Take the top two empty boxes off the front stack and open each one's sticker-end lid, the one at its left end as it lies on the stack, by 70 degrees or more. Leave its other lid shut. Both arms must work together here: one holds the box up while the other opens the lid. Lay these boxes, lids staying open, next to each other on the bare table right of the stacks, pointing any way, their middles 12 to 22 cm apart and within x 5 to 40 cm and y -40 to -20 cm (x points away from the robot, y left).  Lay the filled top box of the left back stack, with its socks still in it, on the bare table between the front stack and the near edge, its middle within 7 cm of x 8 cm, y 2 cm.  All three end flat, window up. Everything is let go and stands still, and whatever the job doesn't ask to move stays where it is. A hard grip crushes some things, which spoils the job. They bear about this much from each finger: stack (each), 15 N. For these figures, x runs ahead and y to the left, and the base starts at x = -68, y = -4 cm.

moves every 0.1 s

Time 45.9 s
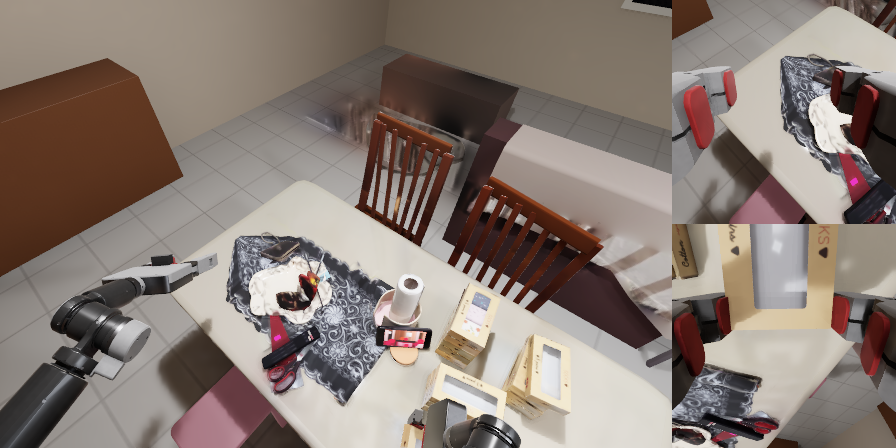C548 R550745280487599506466501406089e596626225 L399689383500569573600497504104e397623247 E500548

R500502500500500500506
R500502501500500500506
R500502501500500500507
R500502500500500500507
R501502500500500500506
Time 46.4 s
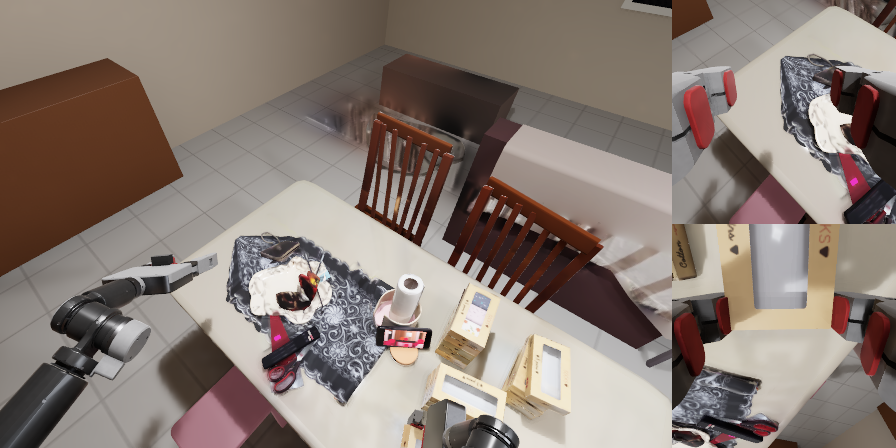C548 R550746280487599506467501406089e596626226 L399689383500569573600497504104e397623247 E500548

R501502500500500500505
R500503500500500500505
R500502500500500500506
R500502500500501500506
R500502501500501500506
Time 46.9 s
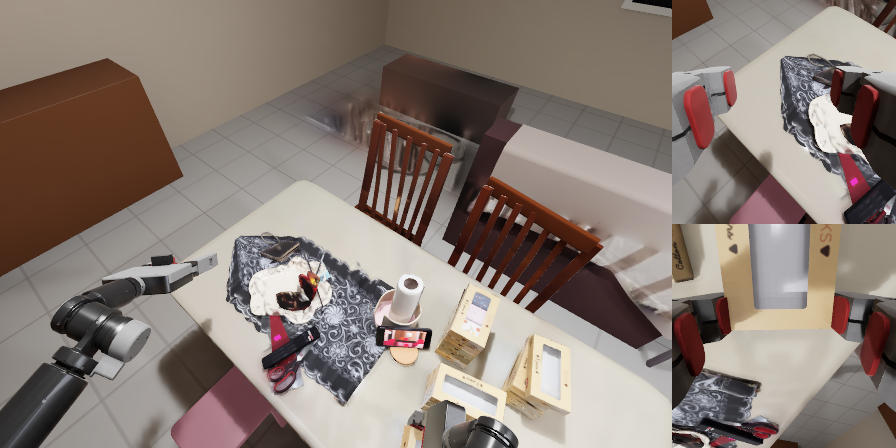C548 R550748279487599506466501406089e596626226 L399689383500569573600497504104e397623247 E500548

R500502500500500500506
R500502500500500499506
R500502500500500500507
R500502500500500500506
R501502501500500500505
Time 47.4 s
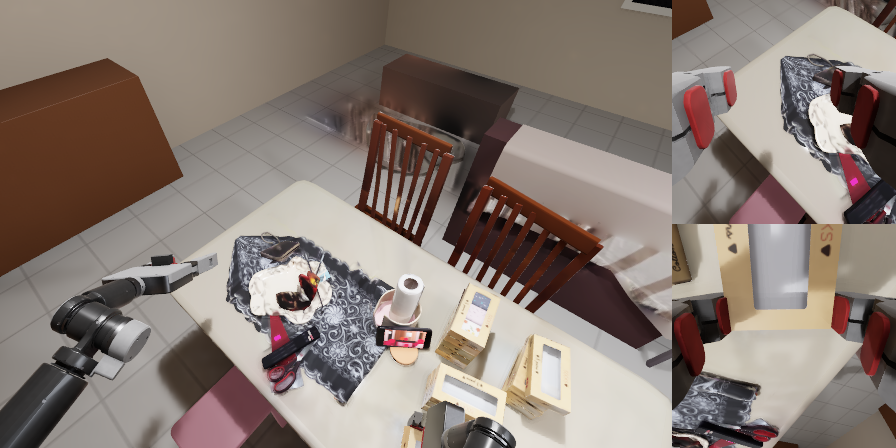C548 R550749279487599506466501406089e596626227 L399689383500569573600497504104e397623247 E500548

R500502501500500500506
R500502500500500500507
R500502500500500500507
R501502500500500500506
R500502500500500500506
